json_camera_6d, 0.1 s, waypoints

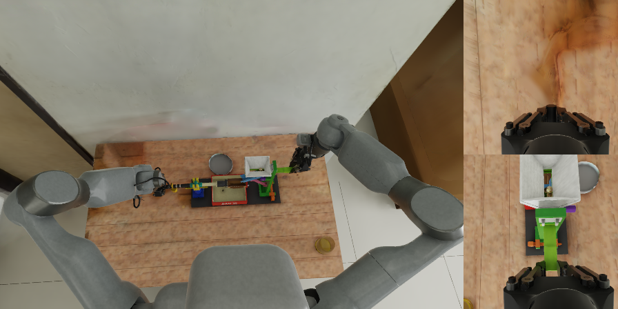R 229 61 1148, -25 44 86, -4 -90 44, 20. L -286 141 1254, -1 22 97, -7 -97 22, 16. Camera 1272, 0 -44 -90
{"right": {"position": [0.229, 0.061, 1.148], "rotation": [-0.967, -0.075, -0.243, -0.042, -0.895, 0.444], "gripper": 0.020}, "left": {"position": [-0.286, 0.141, 1.254], "rotation": [-0.998, 0.062, -0.022, -0.065, -0.973, 0.224], "gripper": 0.016}}

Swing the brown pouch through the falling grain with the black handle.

{"right": {"position": [0.228, 0.061, 1.148], "rotation": [-0.968, -0.075, -0.239, -0.039, -0.896, 0.442], "gripper": 0.000}, "left": {"position": [-0.286, 0.142, 1.253], "rotation": [-0.998, 0.057, -0.013, -0.059, -0.972, 0.226], "gripper": 0.000}}
